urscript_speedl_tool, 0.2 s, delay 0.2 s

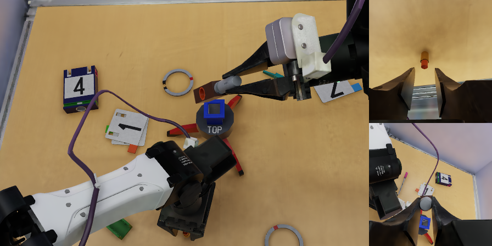R 14 483 289, -98 17 -7, -13 -40 91, 18. L -82 813 167, 0 100 0, 97 0 -25, 32. Camera 854, -9 90 43, 99 10 0

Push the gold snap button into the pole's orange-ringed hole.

speedl(in_tool([0.000, 0.000, 0.000, 0.00, 0.00, 0.00]), a=5) # right
rq_move(244) # right
speedl(in_tool([0.000, 0.000, 0.003, 0.00, 0.00, 0.00]), a=5) # left
rq_move(160) # left
